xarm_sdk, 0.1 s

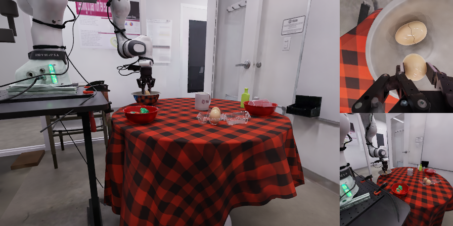R 482 207 79, -2 -2 -100, 94 35 -2, 43. Camera 128 -961 248, 39 89 -24, 91 -41 0
arm.set_servo_cartesian([481.9, 206.7, 78.8, -178.7, 0.9, 110.5])
arm.set_gripper_position(407)

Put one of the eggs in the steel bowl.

arm.set_servo_cartesian([494.1, 210.1, 59.5, -180.1, 0.0, 109.9])
arm.set_gripper_position(78)
